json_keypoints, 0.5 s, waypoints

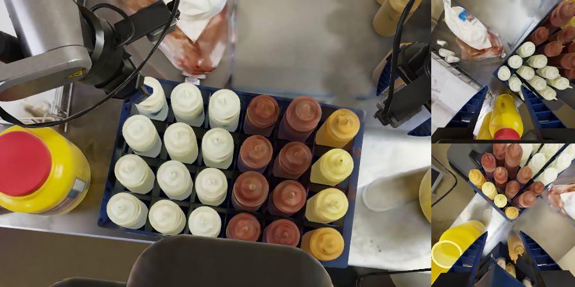R 376 -270 292, -17 19 -97, 75 66 -1, 72. L 395 143 291, 16 -19 -97, -76 -65 0, 72. Camera 126 -13 1169, 19 2 -98, 10 -100 0
{"right": {"points": [396.6, -293.0, 407.9, 341.0, -300.8, 292.2, 410.5, -240.0, 291.5]}, "left": {"points": [375.7, 166.6, 406.9, 360.6, 113.2, 290.9, 430.2, 173.4, 290.6]}}

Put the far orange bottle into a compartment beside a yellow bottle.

{"right": {"points": [397.5, -293.1, 409.4, 342.2, -300.8, 293.5, 411.8, -239.8, 293.2]}, "left": {"points": [375.2, 174.6, 407.4, 359.4, 120.1, 291.9, 429.9, 180.7, 291.1]}}
